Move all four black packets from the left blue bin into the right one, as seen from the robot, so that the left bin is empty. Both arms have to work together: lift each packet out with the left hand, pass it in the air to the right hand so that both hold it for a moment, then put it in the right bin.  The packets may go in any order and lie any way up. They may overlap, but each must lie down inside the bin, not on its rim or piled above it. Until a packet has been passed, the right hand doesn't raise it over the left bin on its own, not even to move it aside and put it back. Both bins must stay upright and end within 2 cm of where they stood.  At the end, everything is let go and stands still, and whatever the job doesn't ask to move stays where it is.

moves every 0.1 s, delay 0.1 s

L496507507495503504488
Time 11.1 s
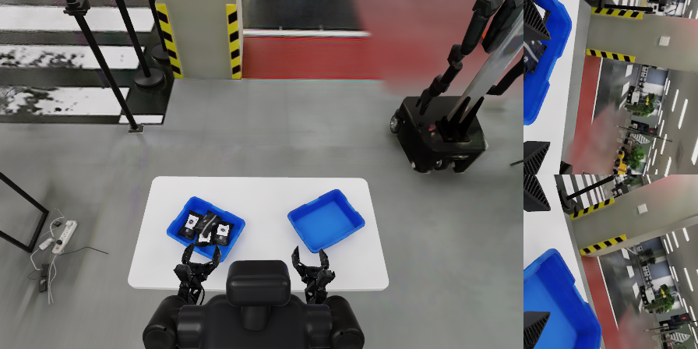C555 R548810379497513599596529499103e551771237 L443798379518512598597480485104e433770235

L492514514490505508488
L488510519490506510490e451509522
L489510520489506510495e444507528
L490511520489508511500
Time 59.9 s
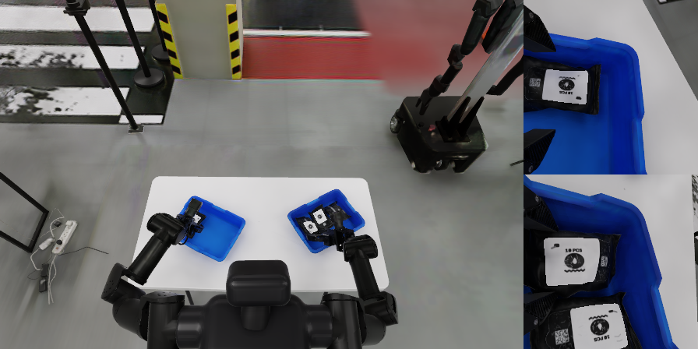C555 R559849408447571547583531546066e591773301 L416834416496585553589527462085e389762314

R499498501 L499501499
R499498501
R499498501
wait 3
R500500501500500501517 L498510506500501500500
R500500501500500501517 L497519512500503500500
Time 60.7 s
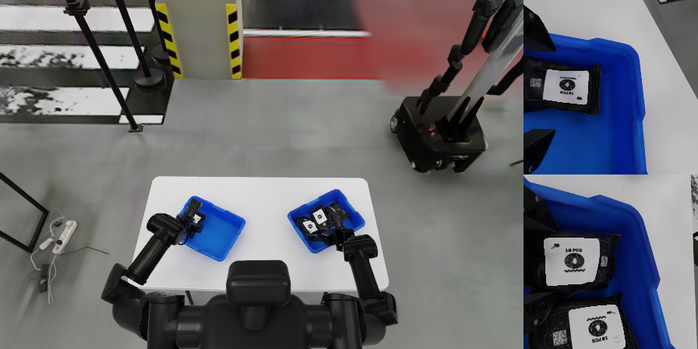C555 R559849409447570547583531547066e591773301 L416836417497585553588527462085e390762315

R501501500499501500515 L497524514499503500500
R500501499499500500506 L498525516499503500500
L500524515
L501522514
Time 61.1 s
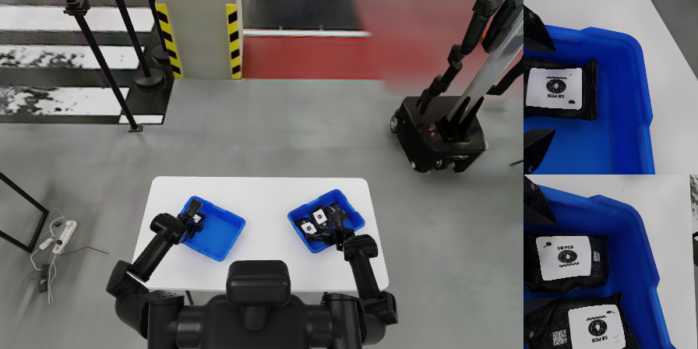C555 R559849409447570547583532547081e591773301 L414846423499585552587527458085e393762318

L503518512
L503515510
L506508502498500494500
L509502495494500487500
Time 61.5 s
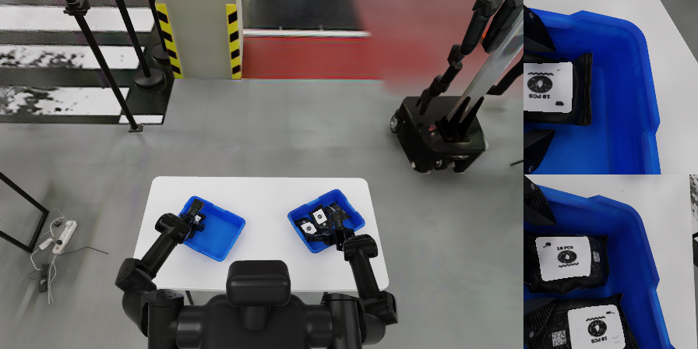C555 R559849409447570547583532546081e591773301 L417853425503586551588523457085e396763322

L507498493493499486500
L507497494494498487500
L505498496497499492500
L496498496
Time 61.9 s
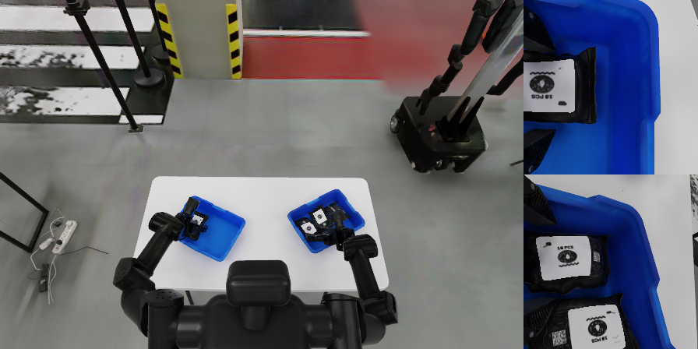C555 R559849409447571547583532546081e591773301 L420853422517588543590503457085e395762322

L495498494
L495499494
L497499496
L497499496
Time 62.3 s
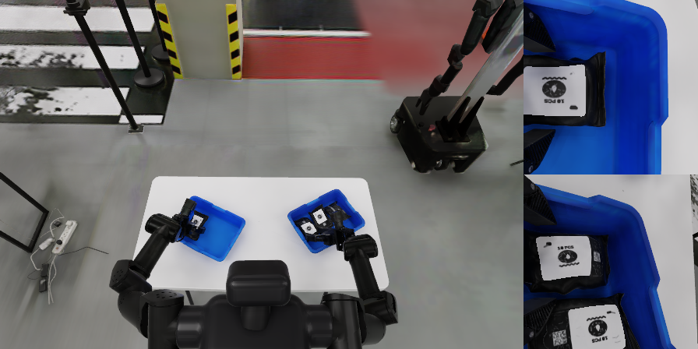C555 R559849409447571547583532546081e591773301 L418853420518588543590503457085e393761320

L496499496
L495499496
L497499497
hold
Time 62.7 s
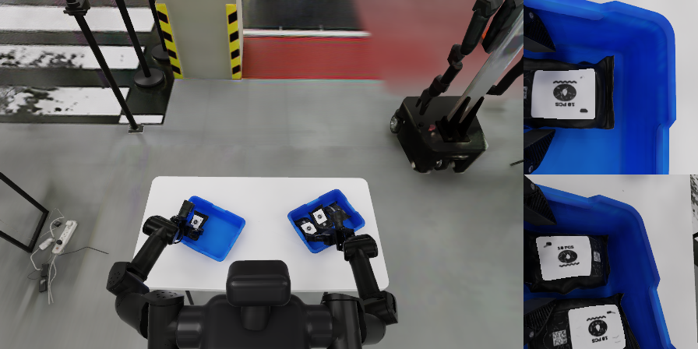C555 R559849409447571547583532546081e591773301 L416853418517588543590503457085e392761318

L501498500
L501498501
hold
hold
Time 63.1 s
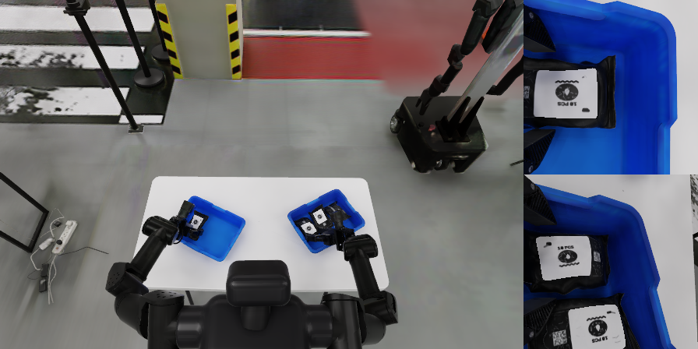C555 R559849409447571547583532546081e591773301 L416853418518588543590503457085e391761318

hold
L500499501500500500460
L501499501500500500460
L501499501500500500460
L500501499500500500460
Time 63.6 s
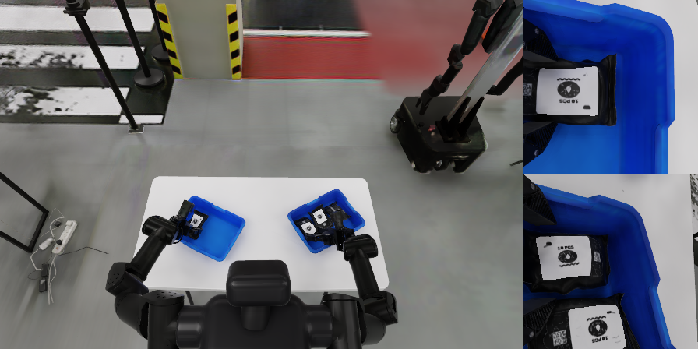C555 R559849409447571547583532546081e591773301 L416852418518588544590503457065e391761318

L500501500500500500460
L501500499500500500460
R501488501 L503490499
R501477501 L505479498
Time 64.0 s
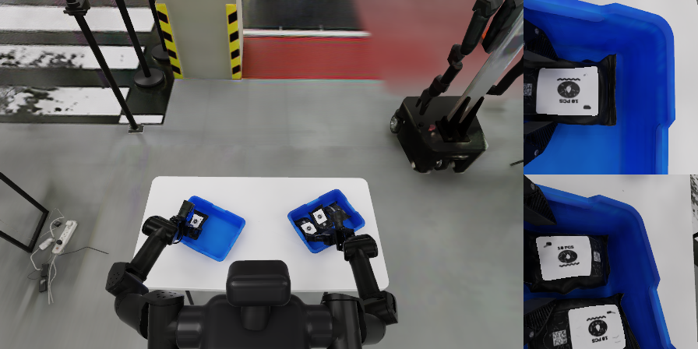C555 R559848408447571546583532546081e592772301 L417852417518589543590503457065e391761318

R498468504 L512474500
R494469502 L521475499
R488473502503496499500 L529479497501506499490
R483478502504492497500 L532482497503512499490
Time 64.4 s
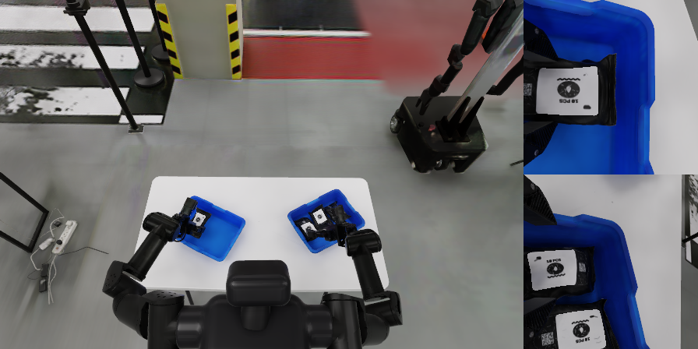C555 R557836410447570547582530548081e594770301 L425842416519588543589502455065e389760318

R480485501504487496500 L530484497503514500490
R479485503505484496500 L531484496502514500490
R480488503506484495522 L530483497503514500490
R479489502506484495522 L530483497503514500490
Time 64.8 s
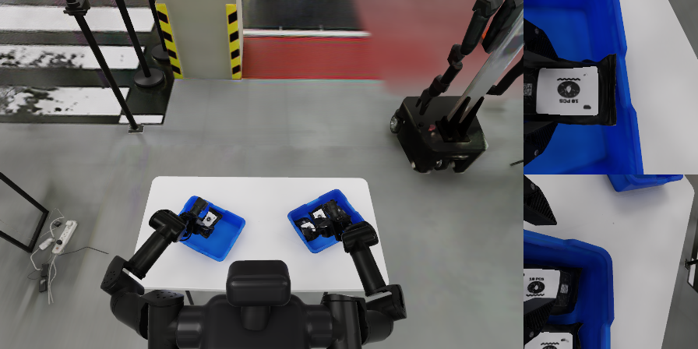C555 R550830410442571540572522566085e597767305 L438836414528587541578504438065e388758319

R477489501505483495517 L530484497503513500490
R478489503505483495508 L531483498503513500490
R478490503506484495500 L531484496502514500490
R479491502506484495500 L531484497503514500490
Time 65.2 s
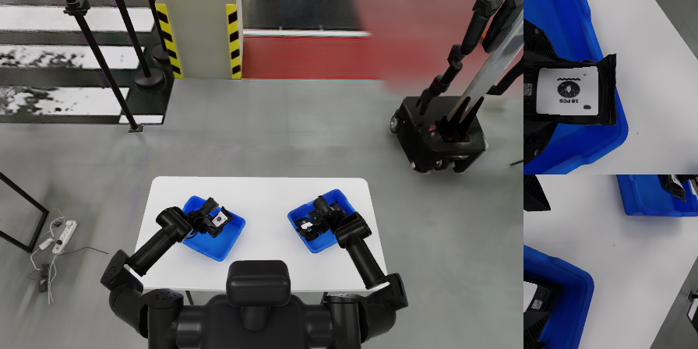C555 R541826410439573531555511583104e598763311 L450830412536586537564506424065e388755322

R478491500505483496500 L532486497503514500490
R479491501505484495500 L533488496502514500490
R479491501505484495500 L534489497503514499490
R477490500505484496500 L534490498503514499490e510501510
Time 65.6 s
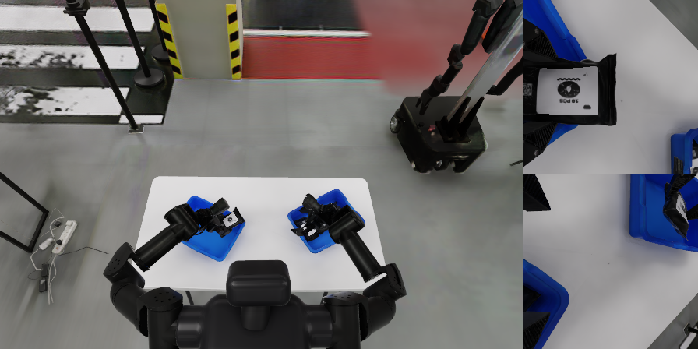C555 R532823410438576521534502594104e597761317 L464826410544584532548508412065e391753326

R478492500506484496500 L534493497502514500490
R477493499506483495500 L536494497502514499490
R477494499505484495500 L533495498503513500490
R476494500505484496500 L533496498503513500490
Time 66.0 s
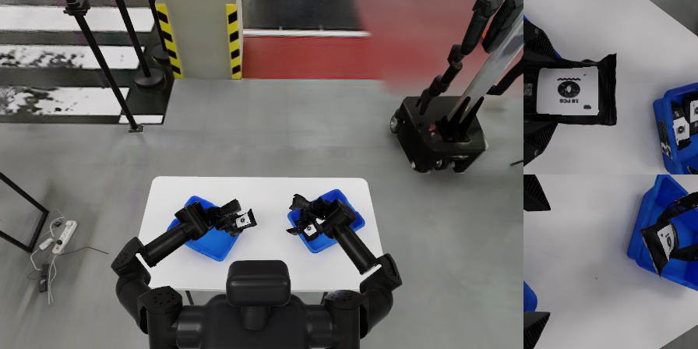C555 R524820409440579512510492599104e594759323 L478824408550583525529511405065e395753331

R477497499505484496500 L534497499502514500490
R479499499505486496500 L529498500502512500490
R485500499503490497500 L519498501502507500490
R486501499501496499500 L515499502501503500490
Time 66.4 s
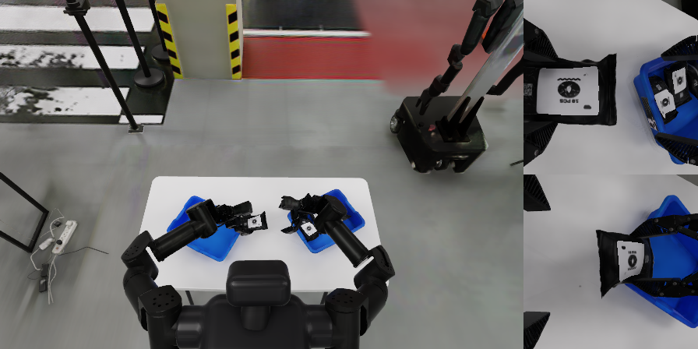C555 R516820409443582506490486599104e590758328 L490823407554582519513513402065e401753336

R485502499 L515499503
R484502498 L515499502500502500490
R486501497500498500500 L511499502
R492500498 L506498502
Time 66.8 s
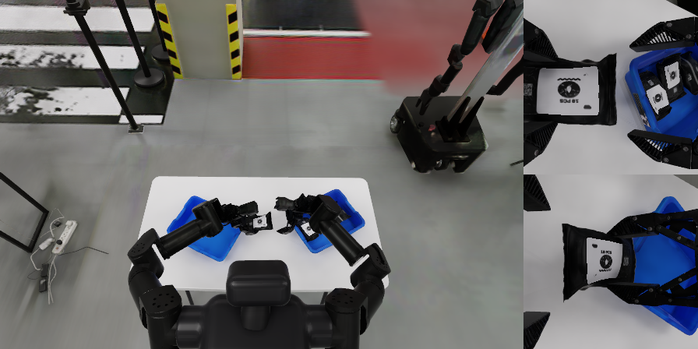C555 R511821408443582505489486598104e587758330 L495823408554582517511513402065e405753338

R493500500 L505499502
R493501500 L506499503
R491501499 L507499502
R492501499 L507499503
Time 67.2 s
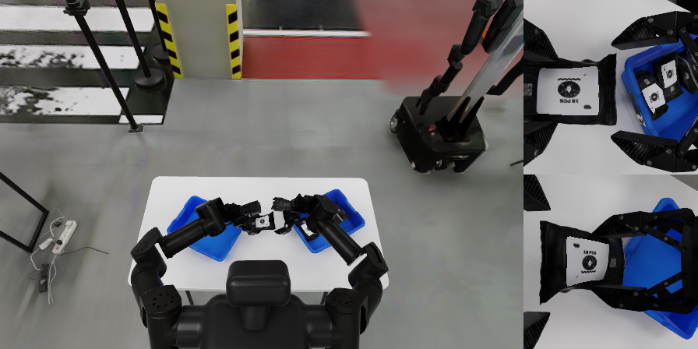C555 R509821408443582505489487598104e586759331 L498823408554582517511513401065e407754339

R491500499 L507499503
R493500499 L505499502
R495499499 L502499502
R497499500 L500499502
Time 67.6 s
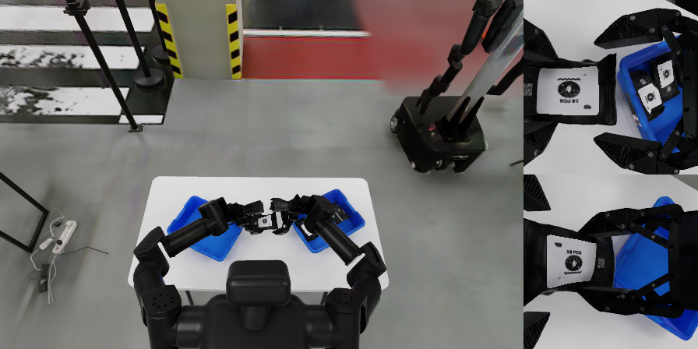C555 R507822408443582505489487598104e585759331 L500823408554582517511513401065e408754340

R497499500 L499499502
R498499500 L499499502
R498499500
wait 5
R500500500500500500460
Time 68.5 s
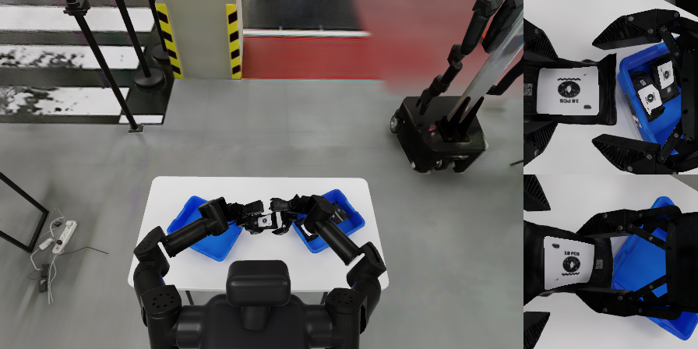C555 R507821408443582505489486598104e585759331 L500823409554582517511513402065e408754340

R500500500500500500460
R500500500500500500460
R500500500500500500460
R500500499500500500460
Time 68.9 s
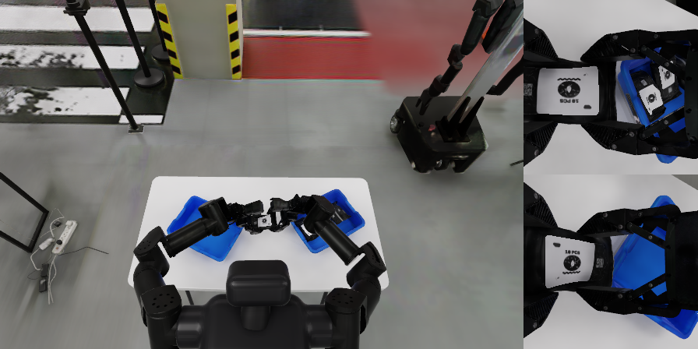C555 R507821408443582505489486598069e585759331 L499823409554583517511513402065e408754340

R500501499500500500460
R500501499500500500460
R500501499500500500460
L501499500500500500530
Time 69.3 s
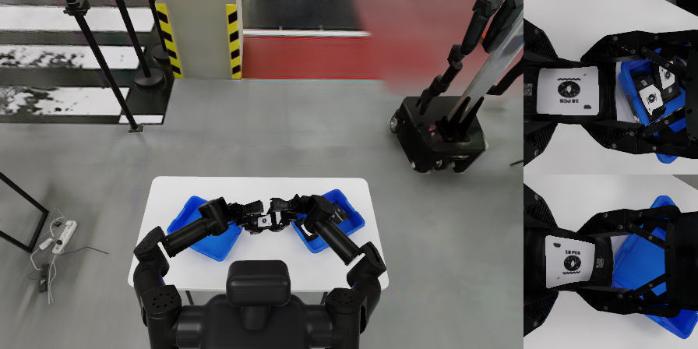C555 R507821408443582505489486598068e585759331 L499823409554583517511513402065e408754340

L501499500500500500530
L501499500500500500526
L500501499500500500511
R512500502500501500490 L496499498
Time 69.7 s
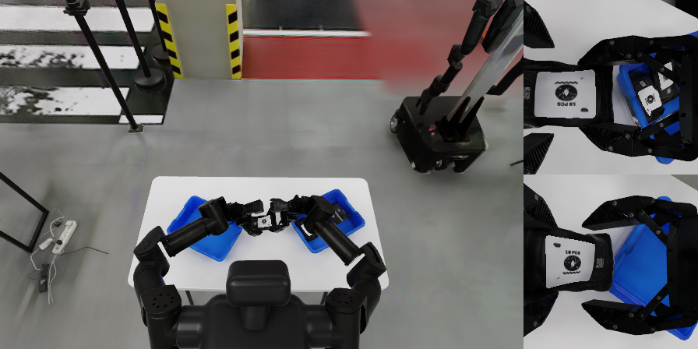C555 R507822408443582505489486598068e586759330 L500822409554582518511514402094e408754340

R524501502500502501490 L491496497
R533503503499509501490 L486494497
R535504504499516502490 L485493496
R533503502499517503490 L484493496
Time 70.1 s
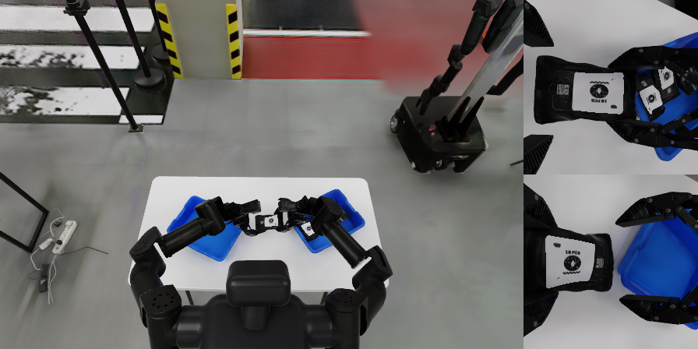C555 R518822409442581512501486599068e591759325 L496820408554582518511514402094e404752339

R534503501498516502490 L483493497
R534503502498517502490 L483494497
R533502503499517502490 L483495497
R534504501499517502490 L483496496
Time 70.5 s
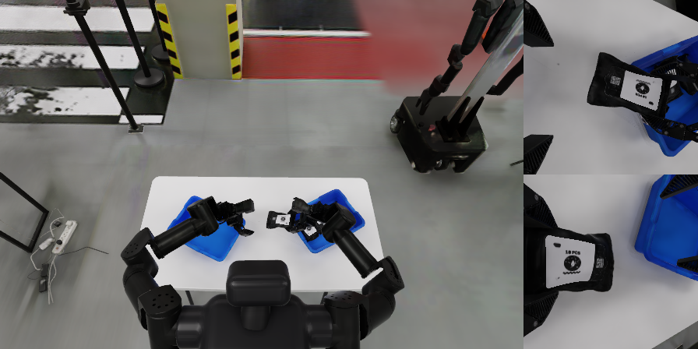C555 R532824410444579524526489596068e598760317 L489817407554582518511514402094e399750336

R534504501499517503490 L482497496
R534505501499516503490 L483497496
R534506501499516502490 L483498496
R534507500498517502490 L485498496
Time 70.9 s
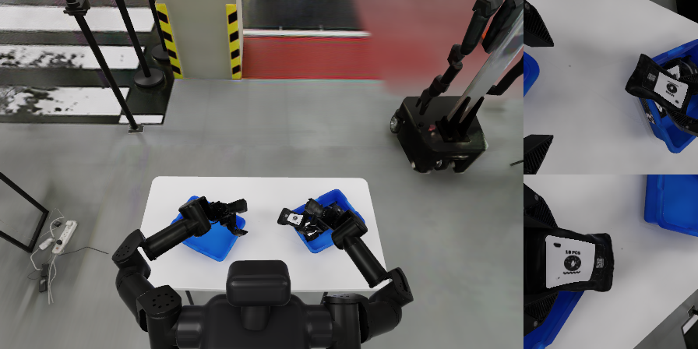C555 R545826411448578536548492587068e602761309 L482815406554582518511514402094e394748334

R534508499498517502490 L486499496
R534510499499517502490 L488499497
R533511498499517503490 L488499497
R532512497498517503490 L489499497
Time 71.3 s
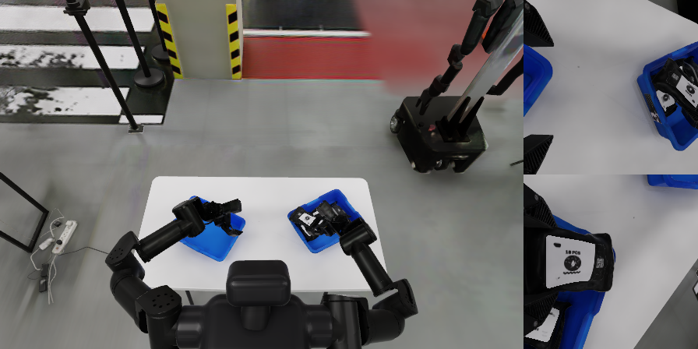C555 R559829411456577547569495573068e603763301 L477814405554582518511514402094e390747331

R532512498498517502490 L490500497
R532511498499517502490 L494501497
R532512498499517503490 L498501498
R531514497498511502490 L500501498
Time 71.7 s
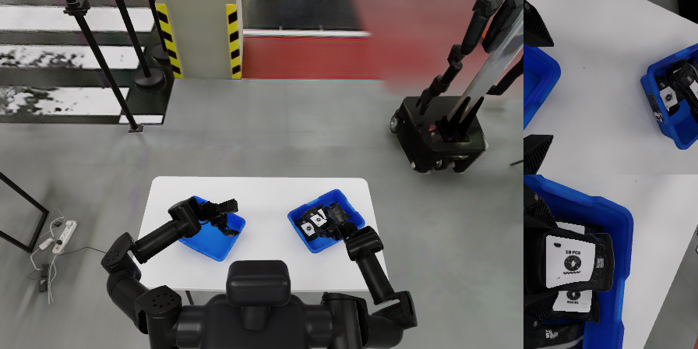C555 R571834411466576555584499554068e602765296 L475813405554582518511514402094e388746330

R528514497499505501490 L500501498
R521509499e498502497 L500501498
R516511498 L499502498
R511511499 L499502499
